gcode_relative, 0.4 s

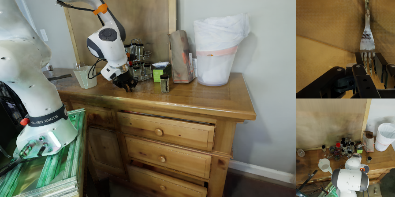R 348 181 15, 21 46 -87, 91 -42 0, 21. Camera 228 -595 325, 25 86 -44, 94 -32 -10

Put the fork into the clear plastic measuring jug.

G91 G1 X-16.6 Y-31.9 Z32.5 A-0.1 B0.1 C0.0 S8.4
